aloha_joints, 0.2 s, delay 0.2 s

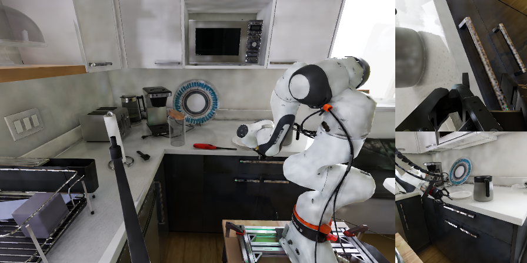R joints -30 -13 50 -154 -72 139 28, 454 12 18, 47 -62 -62, -57 33 -75, 45. Camera -516 425 559, 92 2 -38, 3 -100 0
[-0.527, -0.225, 0.866, -2.695, -1.263, 2.426, 0.485, 0.51]

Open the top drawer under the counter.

[-0.294, 0.475, 0.926, -2.544, -1.686, 1.528, 1.029, 0.52]
